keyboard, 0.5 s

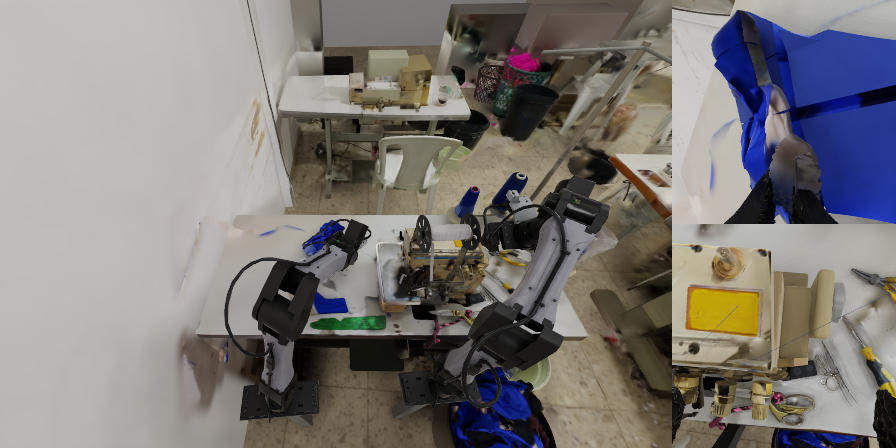R 416 589 416, -4 89 44, 100 2 5, 94. L -22 800 556, -23 70 68, 44 70 -57, 9. Camera 895, -2 78 63, 100 2 0

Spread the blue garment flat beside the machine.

L> r1 w1 x9
